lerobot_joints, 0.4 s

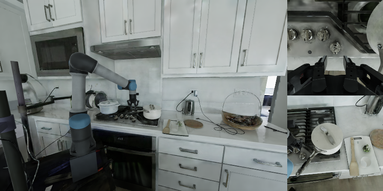R joints -171 -84 111 -118 -90 -37, 470 210 162, 1 0 -100, 72 -70 1, 36. Camera 64 -729 465, 49 86 -16, 87 -50 -1
{"j1.pos": -171.0, "j2.pos": -83.6, "j3.pos": 110.8, "j4.pos": -117.5, "j5.pos": -89.9, "j6.pos": -36.9, "grip.pos": 42}

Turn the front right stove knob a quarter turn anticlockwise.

{"j1.pos": -171.1, "j2.pos": -74.3, "j3.pos": 118.4, "j4.pos": -134.0, "j5.pos": -90.2, "j6.pos": -36.1, "grip.pos": 42}
